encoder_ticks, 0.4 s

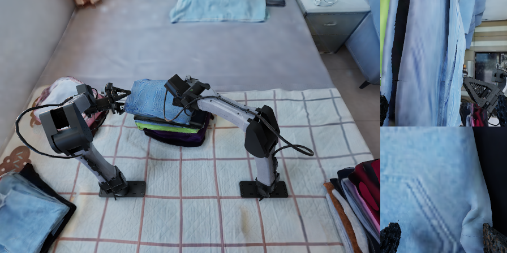R joints 50 115 103 -50 25 56, 368 23 166, 60 6 -80, -15 -97 -19, 73. L joints 24 106 68 -37 77 -9, 385 297 160, 43 -88 -22, 1 -24 97, 94. Camera -137 -11 848, 48 2 -88, 1 -100 -2
2621,3357,3224,1481,2333,2684,73,2316,3252,2820,1625,2922,1940,94

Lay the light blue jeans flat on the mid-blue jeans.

2637,3369,3239,1508,2283,2687,72,2316,3252,2818,1624,2923,1940,32
